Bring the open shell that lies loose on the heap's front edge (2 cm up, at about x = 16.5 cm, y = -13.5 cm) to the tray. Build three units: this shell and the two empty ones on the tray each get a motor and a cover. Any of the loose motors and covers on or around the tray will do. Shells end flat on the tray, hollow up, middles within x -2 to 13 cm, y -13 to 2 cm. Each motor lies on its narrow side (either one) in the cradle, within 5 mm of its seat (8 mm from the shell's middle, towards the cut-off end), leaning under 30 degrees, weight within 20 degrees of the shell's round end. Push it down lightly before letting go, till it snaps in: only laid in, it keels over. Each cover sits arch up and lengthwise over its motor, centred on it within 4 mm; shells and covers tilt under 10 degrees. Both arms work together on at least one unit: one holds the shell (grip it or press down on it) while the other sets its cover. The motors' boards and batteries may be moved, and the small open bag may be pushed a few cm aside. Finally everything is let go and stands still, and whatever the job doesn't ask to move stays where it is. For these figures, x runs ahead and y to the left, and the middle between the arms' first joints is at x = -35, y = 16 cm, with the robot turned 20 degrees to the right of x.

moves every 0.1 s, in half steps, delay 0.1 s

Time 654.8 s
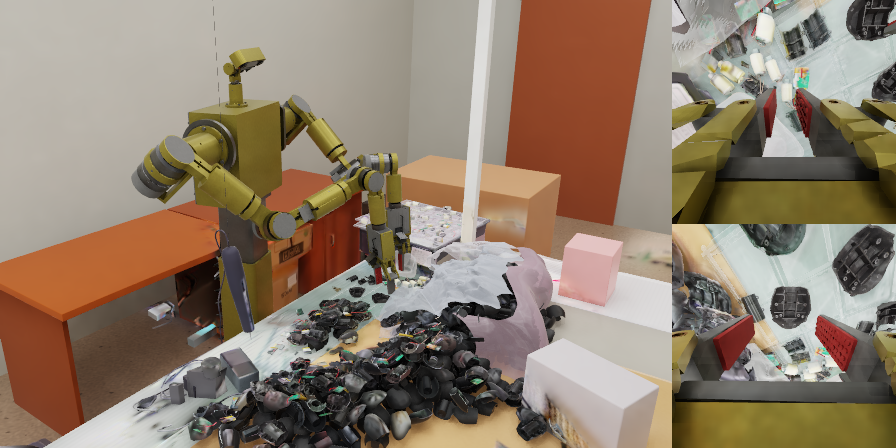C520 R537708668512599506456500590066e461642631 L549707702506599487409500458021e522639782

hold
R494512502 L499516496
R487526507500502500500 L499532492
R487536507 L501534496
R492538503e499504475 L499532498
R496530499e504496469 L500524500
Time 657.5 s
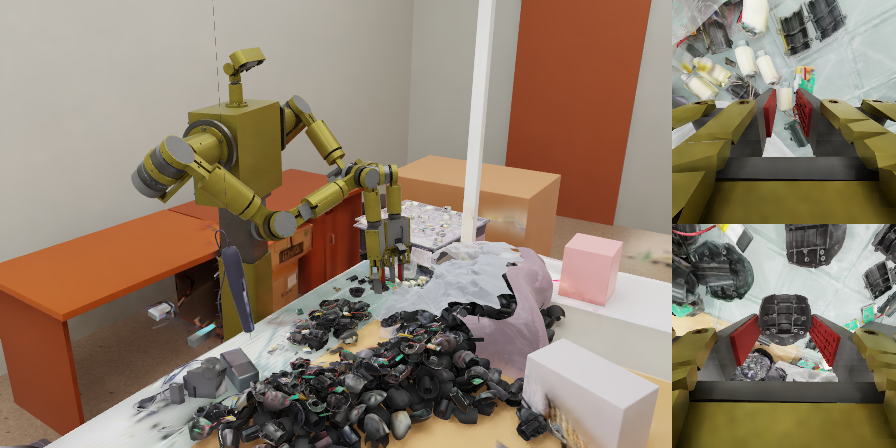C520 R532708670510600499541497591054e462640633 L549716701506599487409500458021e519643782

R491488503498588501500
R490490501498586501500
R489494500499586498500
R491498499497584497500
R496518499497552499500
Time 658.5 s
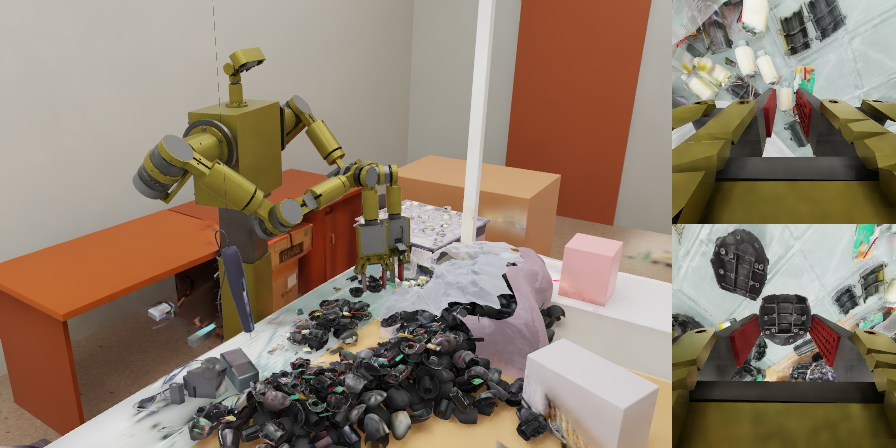C520 R529710671506599490598496518054e465634633 L549716701506599487409500458021e519643782

hold
hold
hold
hold
hold
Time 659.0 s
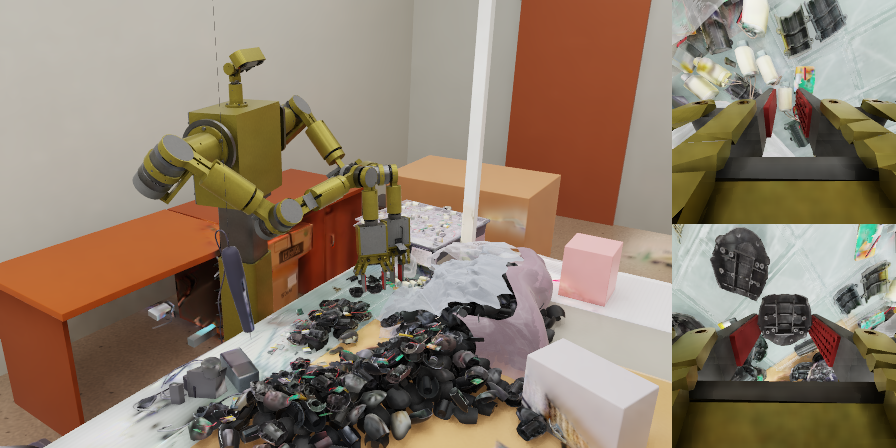C520 R529710671506599490598496518054e465634633 L549716701506599487409500458021e519643782

hold
R499514498
R499528498
R499530498
R499528498
R497520499
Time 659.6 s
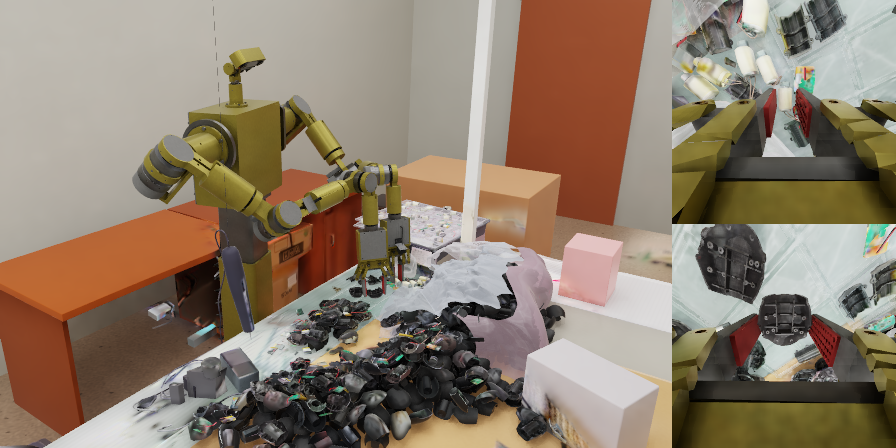C520 R529715671507599490598495517054e465635633 L549716701506599487409500458021e519643782

R497512499
R500506500
hold
hold
hold
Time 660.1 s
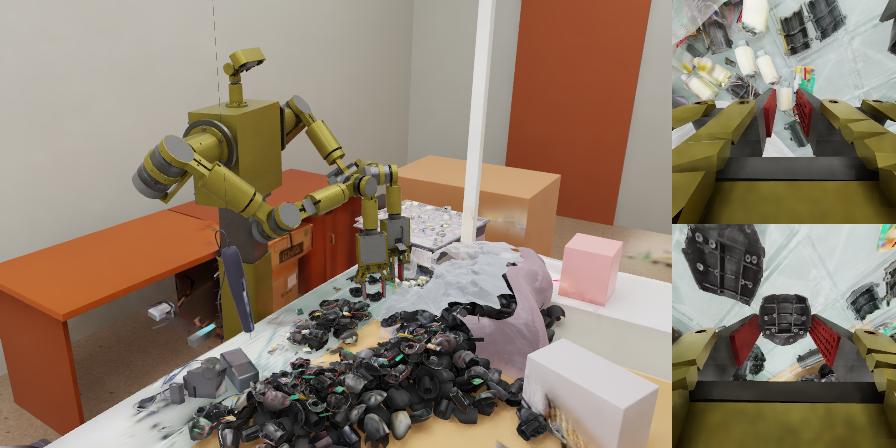C520 R529717670506599490598495517054e464636633 L549716701506599487409500458021e519643782

R500500500501500502514 L500500500501500502495
R500500500501500502514 L500500500501500502495
R503474497500500500511 L500500500500500500492
R505448496 L500500500500500500494
R538440463503512497500 L500500500500500500495
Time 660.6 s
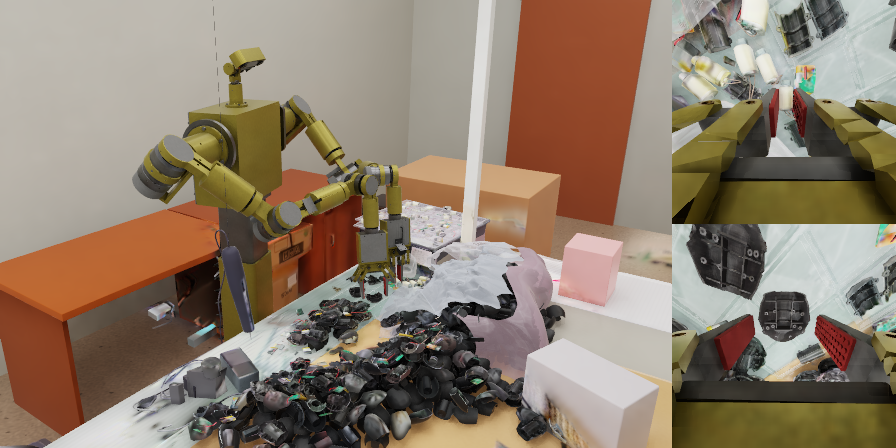C520 R529714669506599490598496517066e465634632 L549716701505599487409499458015e519643781

R569440433504522492500 L500500500500500500495
R580446420506524492500 L497474499500500500506
R583452417507524491500 L496446495
R556486442504518494500 L462446454495514498500
R528518471501510497500 L427456420490524497500
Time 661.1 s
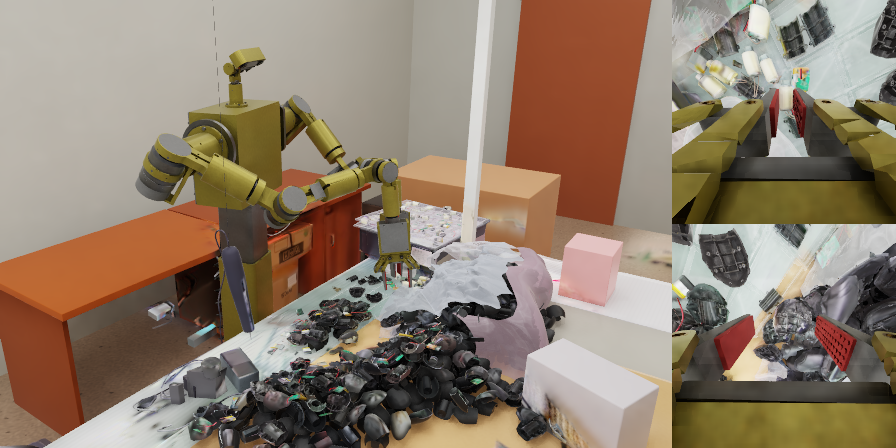C520 R547700652511599493599489498066e469623627 L548709699505599487408500460015e519641780

R510518488 L412470408489528498500
R499504498 L411480406488528496500
L438506435490518497500
L467532467496510499500
L486524490
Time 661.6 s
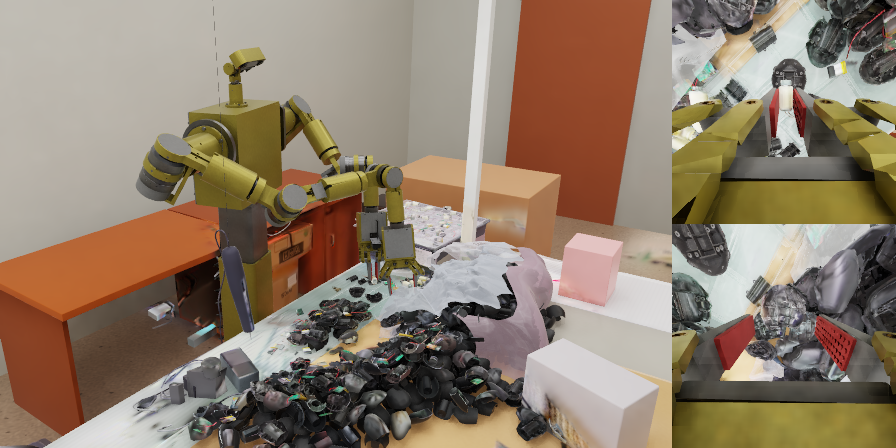C520 R549703649512599493599488495066e469622627 L528705678504597476402499480015e514640770

L496504499
hold
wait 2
R503524508502502499500 L503510486500504500509
R505548513502506499500 L504518471
R501540508 L503524478500502500500
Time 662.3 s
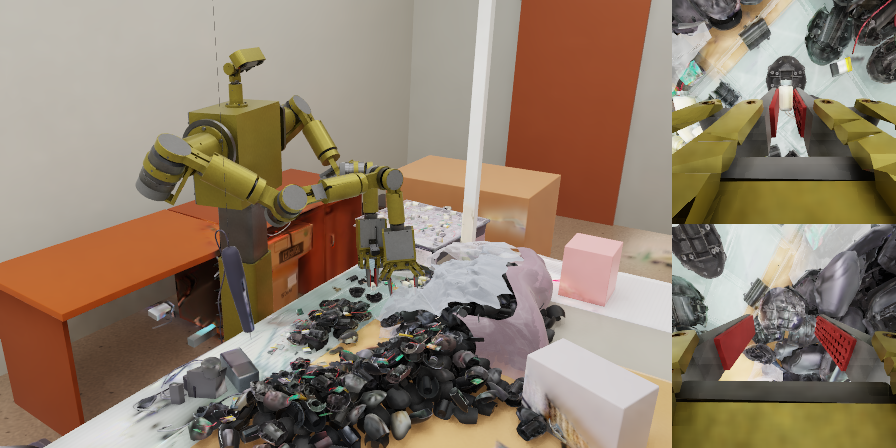C520 R550708651512599494599488493066e469623628 L528710675503597477401499483015e512640769

R499526503 L502528487500504500500
R498514501 L502524495
R498504501 L499518498
L500510500e490510497
L500502500e490508497
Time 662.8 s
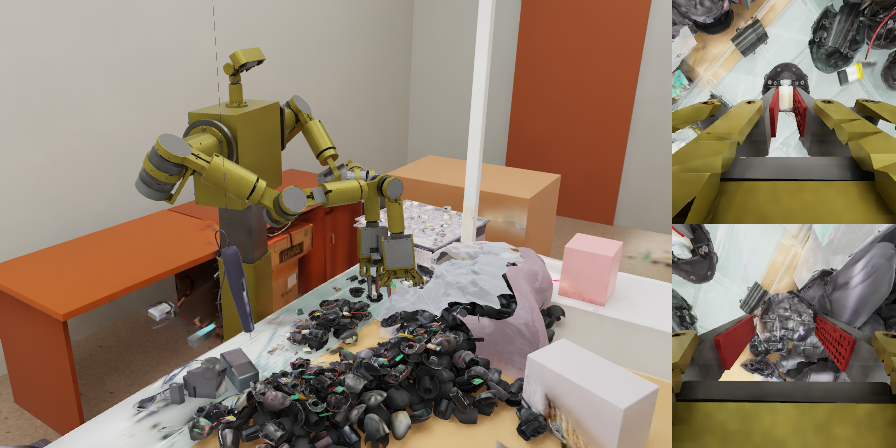C520 R550711651511599494599488493066e469624629 L529714673503597476401499485015e511640767

hold
hold
hold
hold
L498502501
L500504500
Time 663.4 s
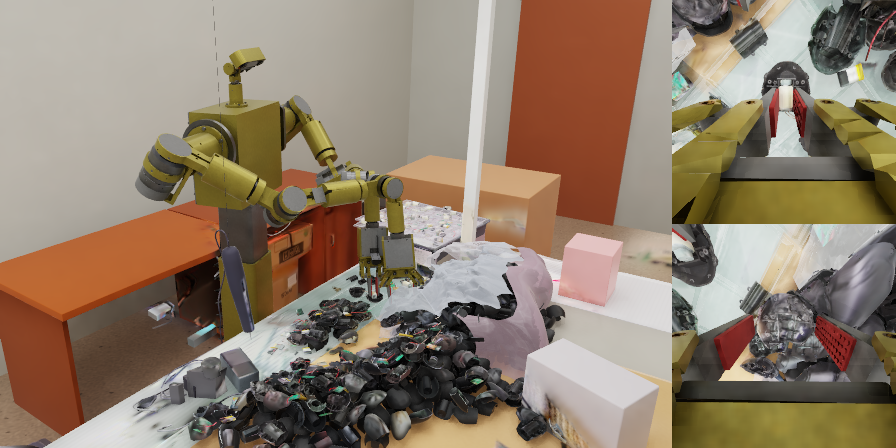C520 R550711651511599494599488493066e469624629 L529714672503597476401499485015e510641766

hold
hold
hold
hold
R500500500500500500495 L501476502499500498514
R500500500500500500495 L501452502499498498508
